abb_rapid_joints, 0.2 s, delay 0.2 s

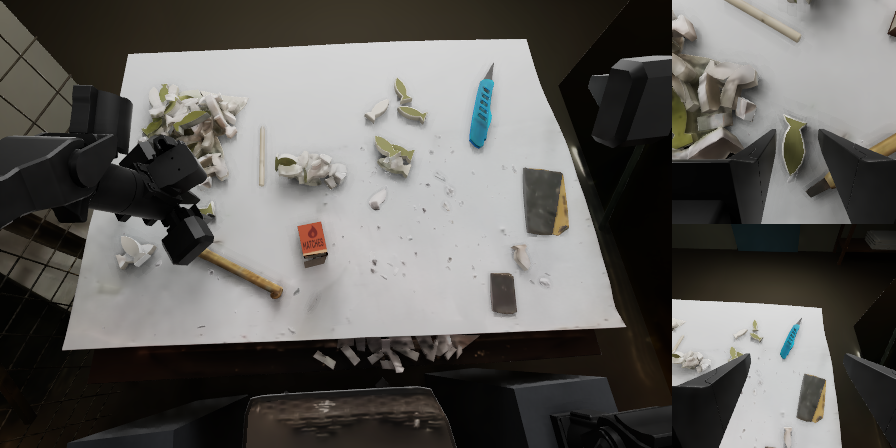R joints 2 69 74 -44 0 0, 350 -299 296, 78 2 -63, 3 -100 1, 86. L joints -7 110 70 -36 19 51, 379 204 30, 17 -36 -92, -87 -49 2, 38. Camera 138 21 559, 35 -6 -94, -11 -99 2
T_ROB_R: MoveAbsJ [1.5,68.9,73.8,-43.7,-0.1,-0.3], vmax, fine, tool0;
T_ROB_R: g_MoveTo 86.0;
T_ROB_L: MoveAbsJ [-7.3,110.2,69.6,-35.9,19.5,51.0], vmax, fine, tool0;
T_ROB_L: g_MoveTo 37.7;

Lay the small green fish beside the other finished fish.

T_ROB_L: MoveAbsJ [-7.0,110.6,69.1,-35.7,18.4,51.2], vmax, fine, tool0;
T_ROB_L: g_MoveTo 38.4;
